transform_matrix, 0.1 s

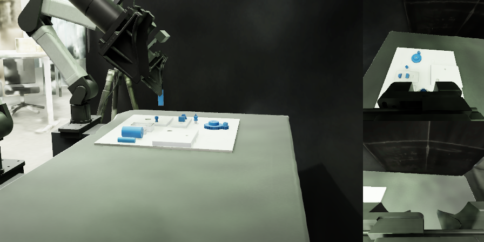R 337 -243 236, 75 2 -66, 3 -100 1, 73. L 258 252 124, 72 4 -70, 7 -100 2, 13. Camera 558 -1025 333, -17 96 -22, 98 18 0
right matrix: 0.657 0.032 0.754 0.337 0.032 -0.999 0.015 -0.243 0.754 0.014 -0.657 0.236; gripper: 0.073
left matrix: 0.695 0.068 0.716 0.258 0.060 -0.998 0.036 0.252 0.716 0.018 -0.698 0.124; gripper: 0.013

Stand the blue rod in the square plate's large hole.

right matrix: 0.657 0.032 0.753 0.337 0.031 -0.999 0.015 -0.243 0.753 0.013 -0.658 0.236
left matrix: 0.702 0.203 0.682 0.237 0.151 -0.979 0.136 0.286 0.696 0.008 -0.718 0.124; gripper: 0.000
